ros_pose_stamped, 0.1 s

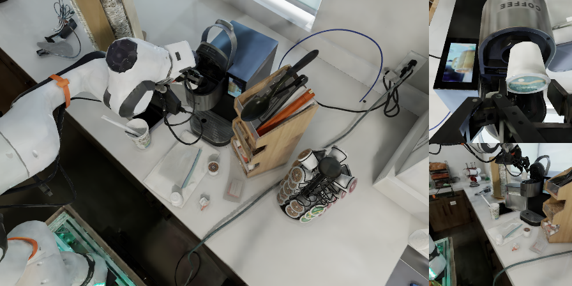R 666 62 371, 63 9 -77, -14 99 0, 50. Camera 263 -377 1056, 35 30 -89, 65 -76 0
pose: {position: {x: 0.6661, y: 0.0617, z: 0.3714}, orientation: {x: -0.067, y: 0.940, z: 0.023, w: 0.335}}
gripper: {position: 0.0500}

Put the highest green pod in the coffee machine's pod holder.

pose: {position: {x: 0.6727, y: 0.0627, z: 0.3738}, orientation: {x: -0.061, y: 0.939, z: 0.026, w: 0.338}}
gripper: {position: 0.0104}
